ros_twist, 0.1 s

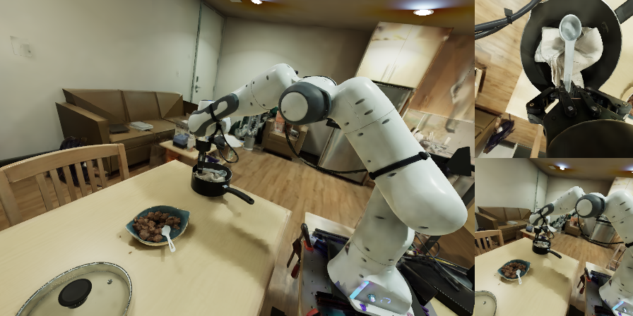R 679 -244 87, -2 -1 -100, -41 91 0, 19. Camera 295 514 554, 25 -89 -39, -92 -34 20

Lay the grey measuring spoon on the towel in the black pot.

twist: {linear: {x: 0.000, y: 0.000, z: 0.000}, angular: {x: 0.00, y: 0.01, z: -0.03}}
gripper: {position: 0.000}
